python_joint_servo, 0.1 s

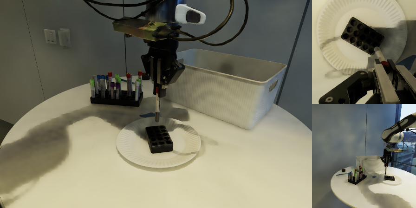R joints -4 -18 -17 -132 -5 114 6, 420 -170 136, -1 3 -100, 42 91 2, 15. Camera -57 -355 346, 83 34 -44, 39 -92 3
arm.servo_j([-0.075, -0.323, -0.291, -2.296, -0.084, 1.990, 0.108])
arm.gripper.move(0.015)

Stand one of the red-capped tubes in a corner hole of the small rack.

arm.servo_j([-0.082, -0.316, -0.289, -2.287, -0.108, 1.998, 0.111])
arm.gripper.move(0.000)
